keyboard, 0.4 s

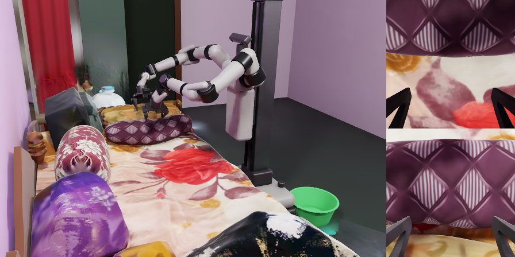R -286 630 2070, 16 91 -37, -92 0 -39, 89. L -214 635 1898, -16 91 37, 92 0 39, 89. Camera 819, 0 34 94, 100 0 0

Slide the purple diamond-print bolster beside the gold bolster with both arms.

esc
